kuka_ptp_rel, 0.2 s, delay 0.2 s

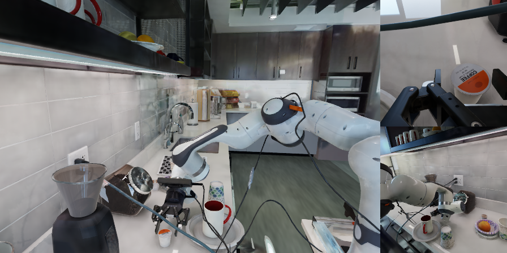R joints 123 -74 -135 -81 12 110 58, 621 -46 45, -2 90 -43, 100 1 -2, 68. Camera 396 632 575, 20 -96 -20, -98 -20 0

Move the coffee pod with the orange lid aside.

PTP_REL {A1 -0.06, A2 -0.04, A3 0.06, A4 -0.02, A5 -0.09, A6 0.00, A7 0.04}
GRIP(67.6)
